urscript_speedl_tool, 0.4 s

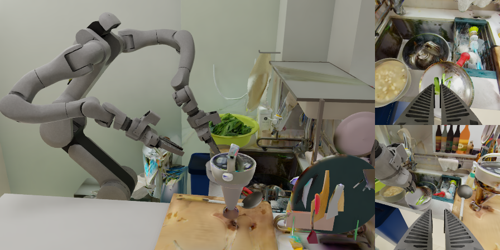R -32 586 1290, 84 53 14, 16 0 -99, 29. L 150 683 1457, 49 87 -1, -1 0 -100, 13. Camera 796, 0 34 94, 100 0 0

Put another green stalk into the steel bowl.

speedl(in_tool([0.000, 0.000, 0.000, 0.00, 0.00, 0.00]), a=5) # right
rq_move(191) # right
speedl(in_tool([-0.037, 0.006, 0.062, 0.01, 0.00, 0.01]), a=5) # left
rq_move(238) # left
